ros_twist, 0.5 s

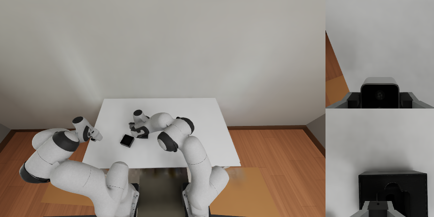R 502 180 59, 0 0 -100, -8 -100 0, 0. L 408 579 104, 0 0 -100, -35 -94 0, 42. Camera -104 16 1154, 62 -3 -78, -2 -100 2

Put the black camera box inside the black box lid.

right_twist: {linear: {x: -0.002, y: -0.017, z: 0.001}, angular: {x: 0.00, y: 0.00, z: 0.01}}
right_gripper: {position: 0.000}
left_twist: {linear: {x: 0.000, y: 0.000, z: 0.000}, angular: {x: 0.00, y: 0.00, z: 0.00}}
left_gripper: {position: 0.038}
